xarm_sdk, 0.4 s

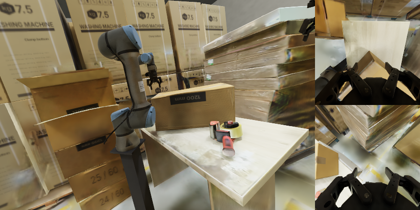R 370 -541 428, 47 1 -88, -2 -100 -2, 88. L 503 439 302, 1 -1 -100, 78 -62 2, 88. Camera -558 -22 370, 90 40 -19, 37 -91 -19
right.set_servo_cartesian([370.2, -541.5, 427.5, -178.6, -27.7, -1.6])
right.set_gripper_position(850)
left.set_servo_cartesian([502.5, 438.5, 301.8, 178.9, 0.1, 51.5])
left.set_gripper_position(850)

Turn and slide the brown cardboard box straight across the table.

left.set_servo_cartesian([508.4, 428.9, 295.1, 180.0, -0.1, 53.5])
